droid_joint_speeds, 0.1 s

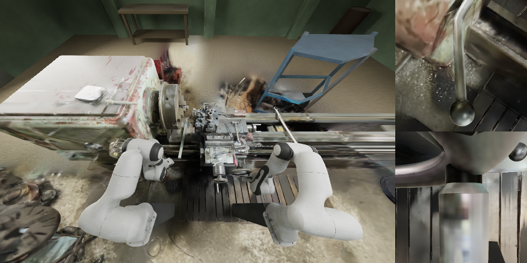R joints -8 79 2 -136 -13 213 48, 256 -423 -255, -2 15 -99, 0 -99 -15, 9. L joints -12 71 2 -129 -6 204 4, 368 406 -232, 7 5 -100, 57 -82 -1, 7. Camera 62 85 962, 53 0 -85, 0 -100 0

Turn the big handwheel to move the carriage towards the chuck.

[0.01, -0.01, -0.02, -0.01, 0.00, 0.00, 0.01, 0.38, 0.01, 0.28, -0.01, 0.30, -0.02, -0.08, -0.03, 0.89]
